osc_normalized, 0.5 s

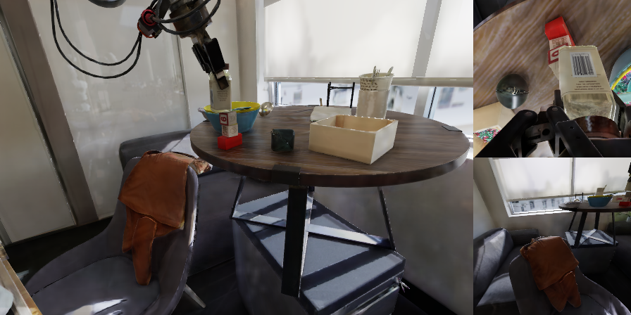R 508 -250 154, 33 -19 -92, 56 83 3, 45. Camera 73 -610 186, 75 56 -36, 58 -81 -5

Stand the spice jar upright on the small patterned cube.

[0.000, -0.004, 0.000, 0.001, -0.001, 0.003, 0.91]
